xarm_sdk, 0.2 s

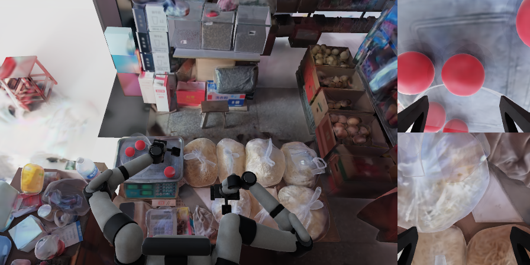R 307 -188 175, 2 -2 -100, -1 100 -2, 89. L 533 152 193, 21 13 -97, -97 10 -20, 69. Camera -122 -46 1345, 57 -1 -82, 1 -100 2
right.set_servo_cartesian([306.8, -188.1, 175.5, -178.7, 1.3, -179.6])
right.set_gripper_position(844)
left.set_servo_cartesian([533.1, 152.2, 193.1, -168.4, 8.7, -94.1])
left.set_gripper_position(653)

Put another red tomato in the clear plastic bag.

left.set_servo_cartesian([531.2, 153.0, 191.0, -168.6, 8.9, -94.4])
left.set_gripper_position(669)
